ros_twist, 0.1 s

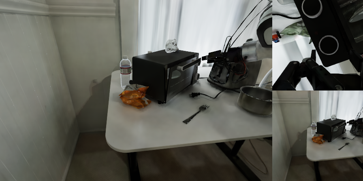R 669 152 176, 79 49 -37, -36 86 38, 61. Camera 18 666 366, 87 -16 -46, -18 -98 1

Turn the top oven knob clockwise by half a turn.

twist: {linear: {x: 0.031, y: 0.025, z: -0.023}, angular: {x: 0.12, y: -0.24, z: 0.05}}
gripper: {position: 0.062}
